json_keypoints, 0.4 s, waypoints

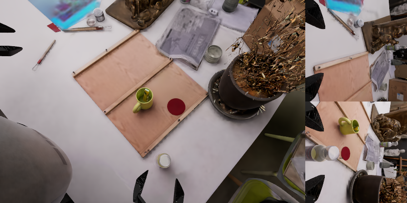R 210 -295 200, 82 33 -47, 37 -93 0, 92. L 264 452 253, 75 -29 -60, -37 -93 -2, 92. Camera 223 -243 797, 26 20 -94, 61 -80 0
{"right": {"points": [111.5, -334.2, 256.3, 189.0, -242.6, 200.1, 231.0, -346.7, 200.5]}, "left": {"points": [174.0, 486.1, 324.6, 243.0, 399.5, 251.9, 284.8, 503.8, 254.1]}}

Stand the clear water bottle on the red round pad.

{"right": {"points": [155.8, -318.0, 161.4, 232.8, -226.2, 105.1, 275.0, -330.0, 104.9]}}
